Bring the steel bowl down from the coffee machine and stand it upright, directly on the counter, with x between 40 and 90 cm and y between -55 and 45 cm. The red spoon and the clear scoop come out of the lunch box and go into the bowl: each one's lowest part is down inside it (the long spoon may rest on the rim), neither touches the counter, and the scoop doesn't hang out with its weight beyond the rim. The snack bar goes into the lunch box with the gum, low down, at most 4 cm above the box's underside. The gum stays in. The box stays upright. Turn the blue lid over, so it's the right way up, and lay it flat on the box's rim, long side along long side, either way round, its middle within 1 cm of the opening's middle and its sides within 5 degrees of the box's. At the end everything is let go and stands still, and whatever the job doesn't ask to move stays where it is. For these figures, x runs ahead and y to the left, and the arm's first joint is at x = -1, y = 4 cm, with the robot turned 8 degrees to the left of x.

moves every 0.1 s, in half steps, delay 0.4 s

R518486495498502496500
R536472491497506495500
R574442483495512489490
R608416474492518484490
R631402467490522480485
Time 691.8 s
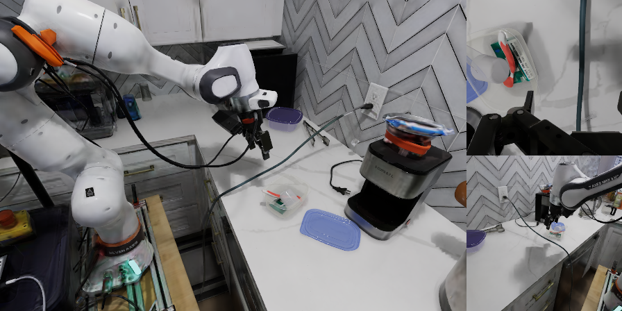C535 R521611406524597495458515589088e401518359

R641396464488524481493
R642396466486526482487
R643398468487526484492
R644398470487526484487
R645398471487526484492
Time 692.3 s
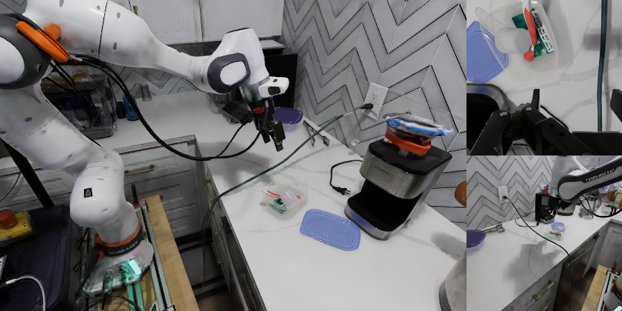C535 R534600403532594492465520592074e404518361

R646396469486526482487
R647396470486526482493
R646398473489526483488
R645402476489526483494
R643414486490524485488
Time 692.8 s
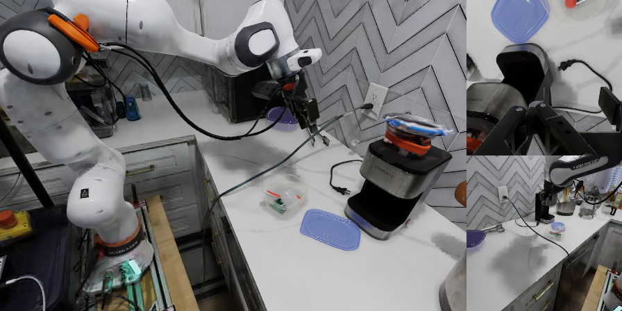C535 R558581397542589482480529594054e418518366

R641424496490522485493
R638440506494520488490
R634452513495518489500
R616478508495514491495
R598502499496512493500
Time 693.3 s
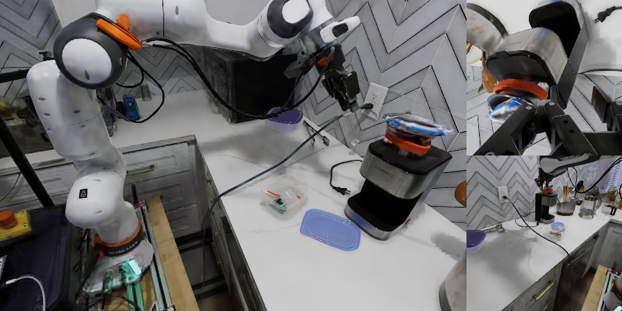C535 R581563393549582470496536593039e436522370

R573518490498510496500
R554524482499508498500
R532512484497506499500
R518500486499506498500
R509490491
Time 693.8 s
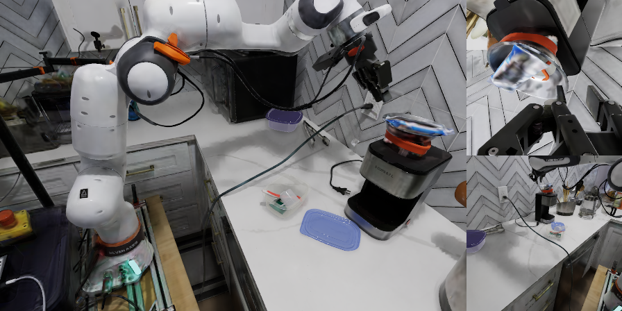C535 R601559394552578465504538592030e454531375

R505488493
R504488491
R503492492
R503494492
R502498495
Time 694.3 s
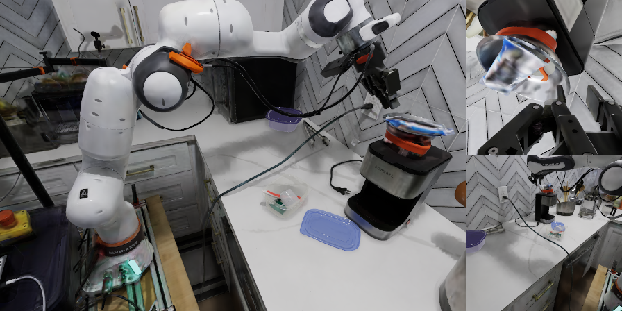C535 R605563393551578464506538592030e460534376

hold
hold
hold
hold
hold
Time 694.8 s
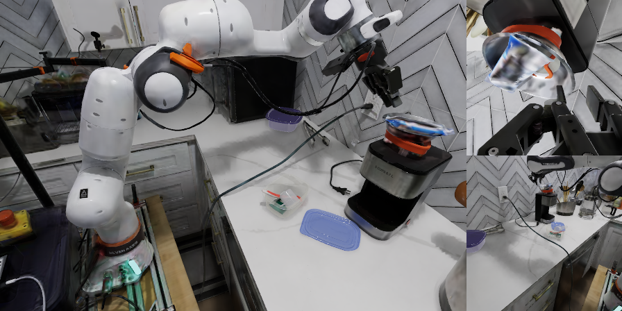C535 R606561392551578463508539592030e460535376

hold
hold
hold
hold
R508512494
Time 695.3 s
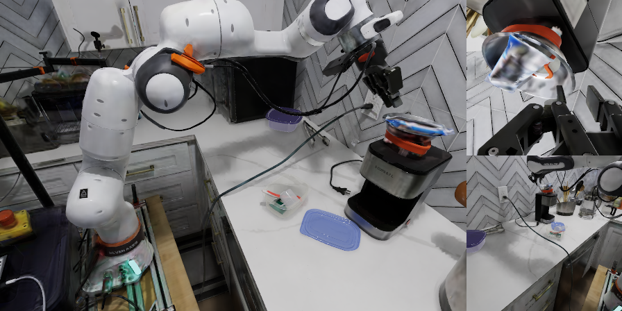C535 R606562392551578463508539592030e461535376

R519524488
R528536484
R533546481
R535540485
R535532489
R525518496
R519506502500496496500
R513498504500496496500
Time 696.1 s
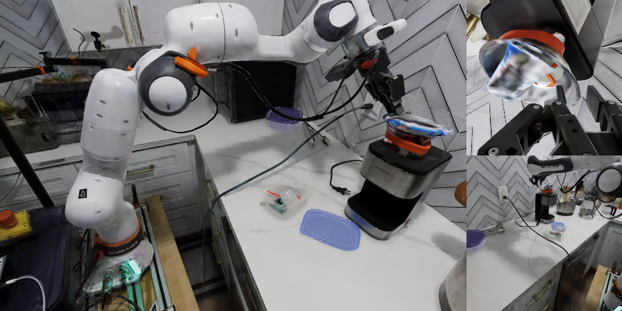C535 R608566389549578462508539592030e462536376

R513494504500496496500
R512496505500496496470
R512496505500496496470
R511498504500496496473
R507500501499498498483
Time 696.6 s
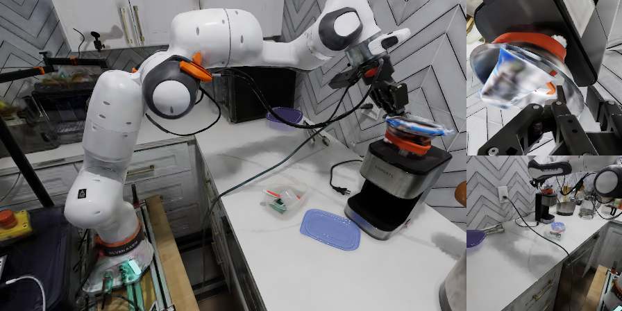C535 R610570388549579462508539592030e464538376

R504502498499498498491
R500502500498500501491
R498504501498500501491
R498504501
hold
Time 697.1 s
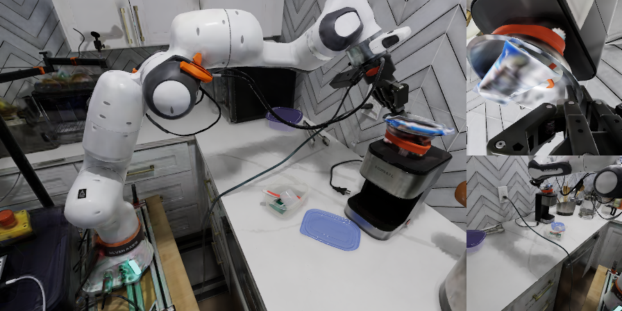C535 R612569388551578463508539592010e464538376

hold
hold
hold
hold
hold
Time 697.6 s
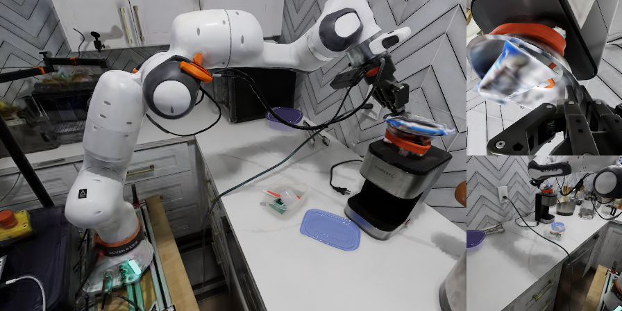C535 R612569388552577463508539592010e464538376

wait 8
R492490497
R486478494
R470462502
R455444509
R430446542504498498491
R409452573
R390470596
R379482606504502495491
R375488604504504494491
R377490598501504493491
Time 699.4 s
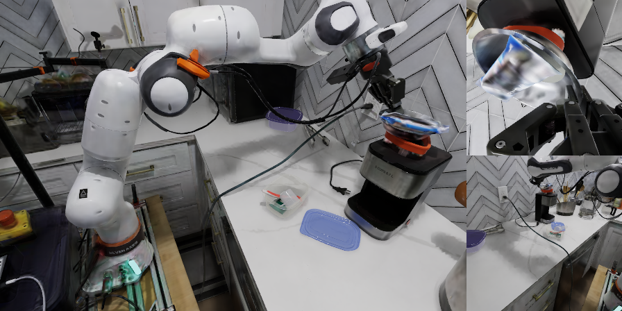C535 R608566391551577462507540591009e462536377

R381490592501504493491
R382490589501504493491
R384488590503504492491
R386488589503504492491
R389488590503504492491
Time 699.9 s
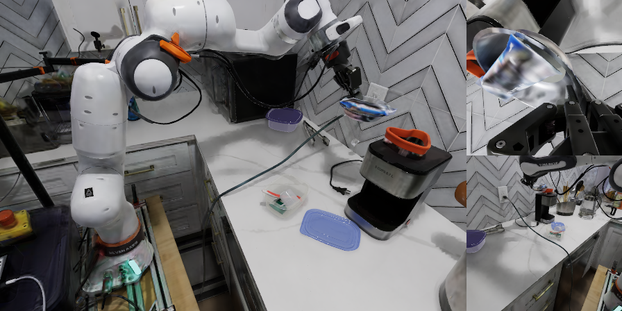C535 R590565414551578465506537593009e451530380

R391488589503504492491
R393488590502504490491
R396486591502502490491
R401492588502502490491
R406498584503504492491
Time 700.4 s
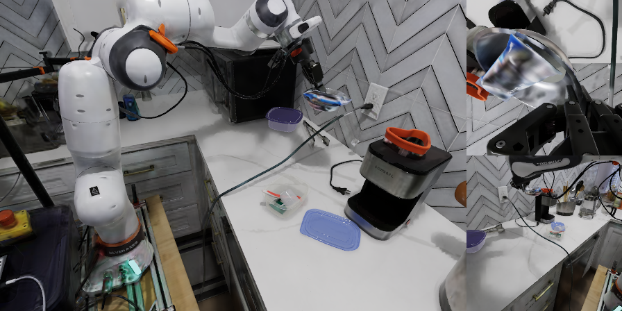C535 R571566435552579466506536593009e443526382

R419514570503504492491
R431528562503504492491
R448550549503504492491
R459568539501504493491
R473588527501502493491
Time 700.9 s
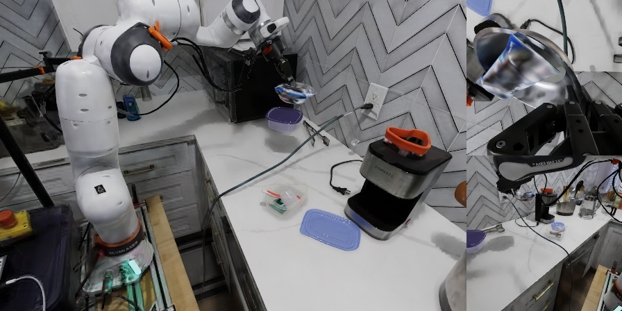C535 R552568455553578467507535593009e438526386

R483604520503502492491
R495618512504500491491
R501628506504500491491
R504632503504498491491
R504632500505498493491
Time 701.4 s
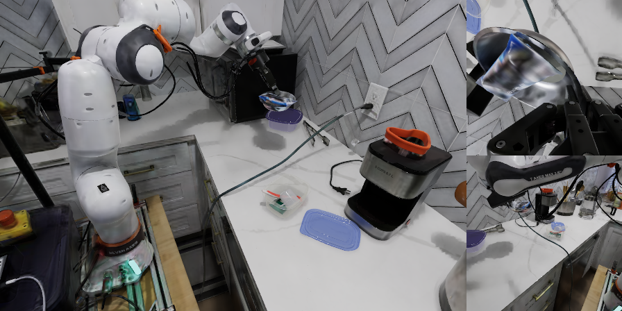C535 R542581464552578465508536593009e437526389

R506624499505498493491
R506616499506500495491
R504600500508500494491
R505590502508500494491
R505578504507498492491
